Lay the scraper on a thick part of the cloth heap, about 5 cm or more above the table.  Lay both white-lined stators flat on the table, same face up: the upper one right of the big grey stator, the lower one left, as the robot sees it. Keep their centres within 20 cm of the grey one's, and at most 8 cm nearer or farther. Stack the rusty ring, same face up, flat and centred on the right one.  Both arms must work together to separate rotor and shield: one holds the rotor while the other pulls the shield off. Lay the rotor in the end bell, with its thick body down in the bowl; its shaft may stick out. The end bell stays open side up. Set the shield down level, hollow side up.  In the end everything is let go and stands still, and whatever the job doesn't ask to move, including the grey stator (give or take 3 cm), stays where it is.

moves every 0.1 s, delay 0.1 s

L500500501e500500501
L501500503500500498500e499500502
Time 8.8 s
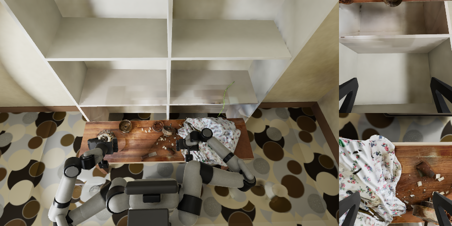C559 R531794359498600500400498497089e593736300 L424730350496562578400498497089e390742256

L502500506499500497500e498499505
L503499510499500495500e496498509
L505498513499500494500e495498512
L505498516499500493500e494497514
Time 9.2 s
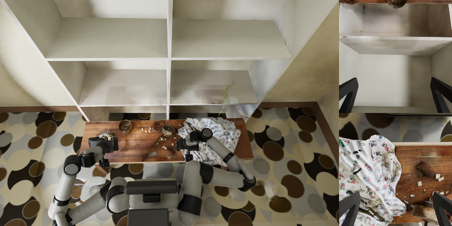C559 R531794359498600500400498497089e593736300 L425731353500564577400503497089e389742258

L506498519499500493500e493495516
L507498521498500492500e493494518
L509498523497500491500e492492520
L510498524497500490500e492491521
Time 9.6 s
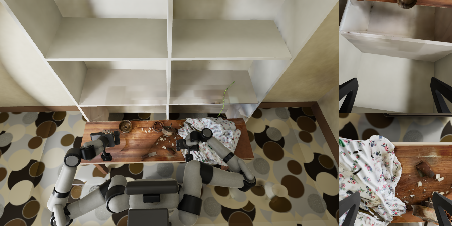C559 R531794359498600500400498497089e593736300 L427732360507566574401514497089e386740264

L510498526497499490500e493490522
L510499526496498491500e493488523
L511500527495498491500e493485524
L511501527495498492500e494484523
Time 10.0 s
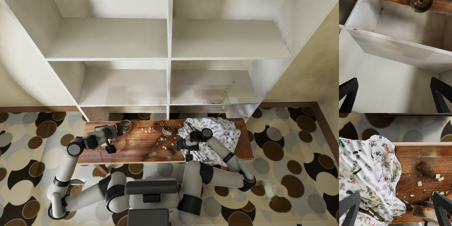C559 R531794359498600500400498497089e593736300 L431733370516570570404527494089e383736272

L509502527494496492500e494482523
L508502527494495493500e495481522
L507505526494495494500e496479521
L506506525494494495500e497477519
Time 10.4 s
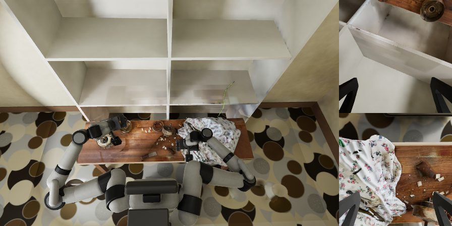C559 R531794359498600500400498497089e593736300 L435737381521574564408537487089e381730281

L503508523494493495500e498476518
L500509522493492497500e499475516
L497511520493490498500e500475514
L494509518494489499500e500474511
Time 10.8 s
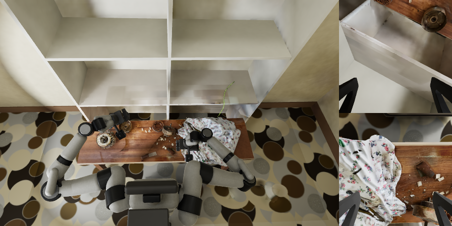C559 R531794359498600500400498497089e593736300 L436744389520580556413541473089e380721288

L492509515495489500500e501473508
L489513512495489500500e502474506
L485512510496489501500e503474504
L481512507496488502500e503474502
